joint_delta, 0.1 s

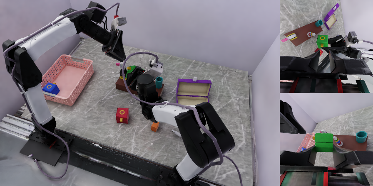R joints 48 87 41 38 19 36, 330 11 191, 87 48 -12, 34 -76 -55, 54. L joints -18 101 104 -56 39 -14, 348 71 271, 25 -74 -62, -40 -66 63, 36. Camera -211 -204 799, 59 21 -78, 33 -95 -1

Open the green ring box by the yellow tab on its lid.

R507481518452560567459 L501506500502500501499
